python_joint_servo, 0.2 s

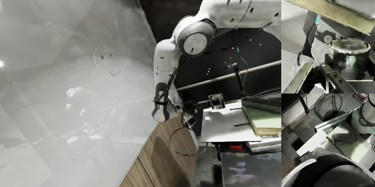R joints 25 62 -28 -93 9 56 139, 300 -12 130, -100 -2 3, 0 -93 -38, 61. Camera 226 604 444, 62 -76 -18, -74 -50 -44
arm.servo_j([0.435, 1.078, -0.496, -1.628, 0.164, 0.980, 2.420])
arm.gripper.move(0.061)

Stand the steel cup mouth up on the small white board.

arm.servo_j([0.519, 1.218, -0.552, -1.514, 0.263, 0.908, 2.751])
arm.gripper.move(0.021)
